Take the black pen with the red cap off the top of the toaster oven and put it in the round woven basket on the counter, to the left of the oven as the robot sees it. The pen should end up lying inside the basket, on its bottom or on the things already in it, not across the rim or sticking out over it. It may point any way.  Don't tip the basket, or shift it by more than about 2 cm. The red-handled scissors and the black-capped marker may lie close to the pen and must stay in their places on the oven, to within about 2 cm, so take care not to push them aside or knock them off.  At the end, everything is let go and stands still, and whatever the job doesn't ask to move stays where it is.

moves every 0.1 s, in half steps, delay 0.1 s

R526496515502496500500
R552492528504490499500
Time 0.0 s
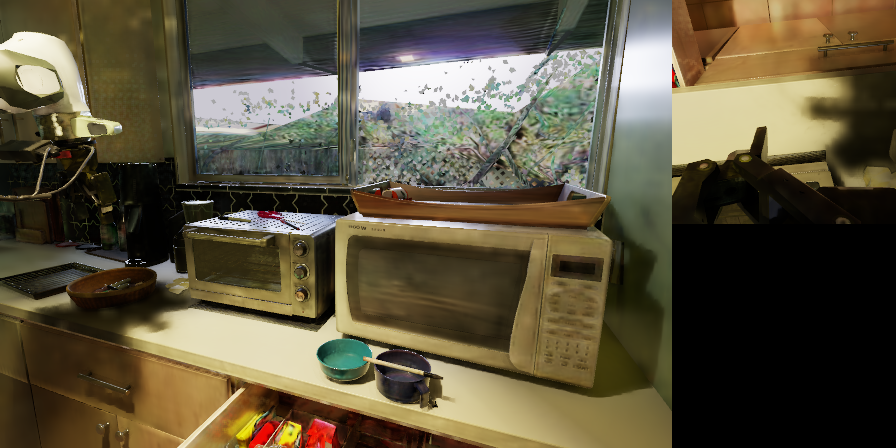C511 R371534430504599515412497547088e350471301

R576488543508484499500
R594484554510480499500
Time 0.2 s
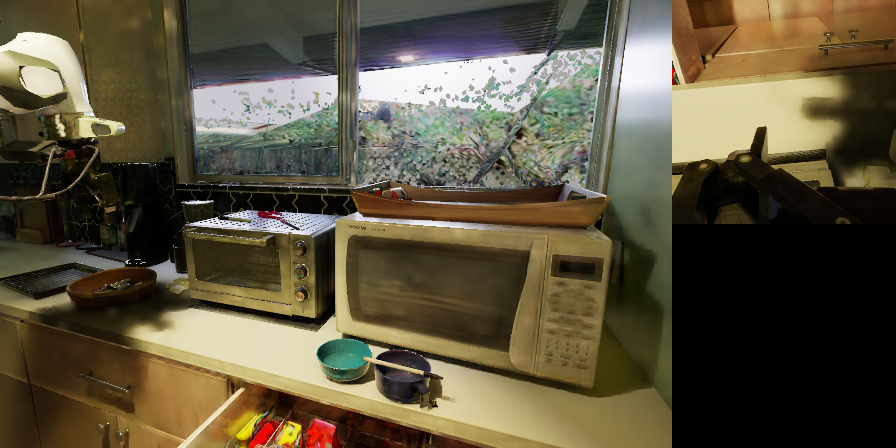C511 R372534431504599515411497546088e351470301

R590482555510480499500
R590480559512476496500
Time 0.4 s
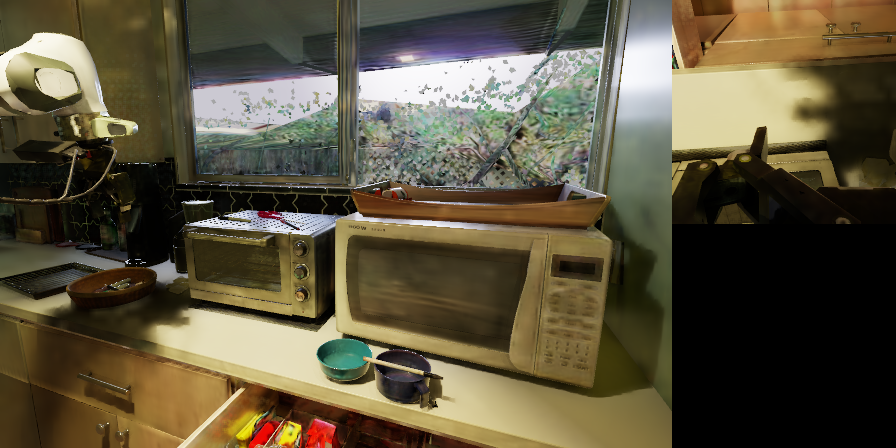C511 R379534434503598518409495541088e353470303

R591480561514474496500
R593480563514472496500
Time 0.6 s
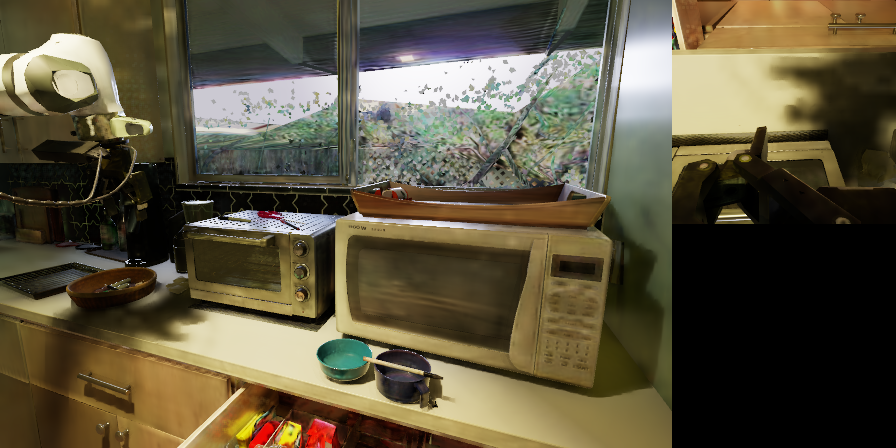C511 R384533436502598520407494537088e354469305

R569482548510478499500
R569484550512476498500
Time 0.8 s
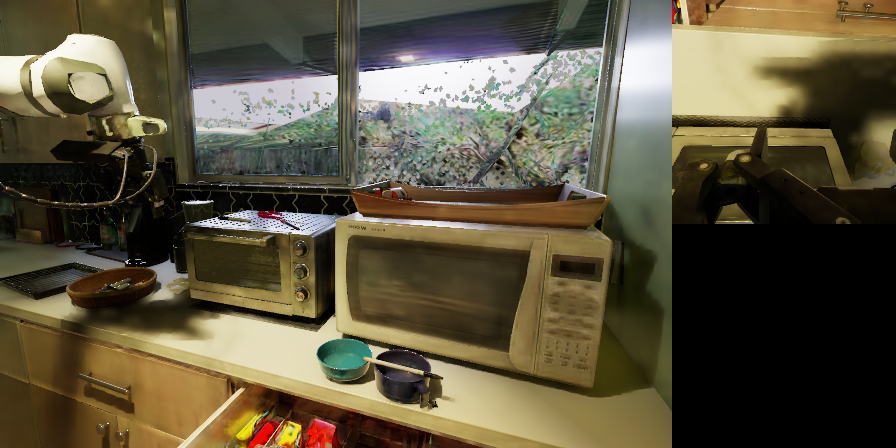C511 R392532441502597524405495530088e357469308

R569482553514474500500
R580480558516470500500
